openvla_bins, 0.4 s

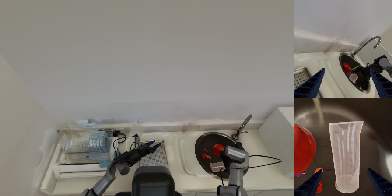R 595 519 1199, 15 56 81, 11 81 -58, 88. L 69 312 1079, 81 -42 40, 40 -9 -91, 89. Camera 1191, -3 -69 -72

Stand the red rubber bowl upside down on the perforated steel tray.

135 146 148 129 141 119 206 128 128 128 128 128 128 218
